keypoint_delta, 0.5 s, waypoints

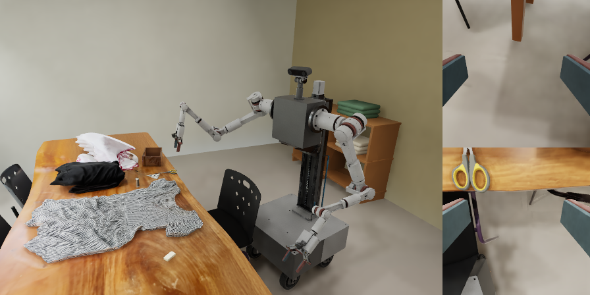R -323 733 1958, -21 97 -8, -35 0 94, 78. L 331 1023 1119, -63 65 -43, -57 -1 82, 78. Base. Camera 858, 0 34 94, 100 0 0

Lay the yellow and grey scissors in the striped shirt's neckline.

R502501500495499499496498499 L500501500500499500500499500 B524506511
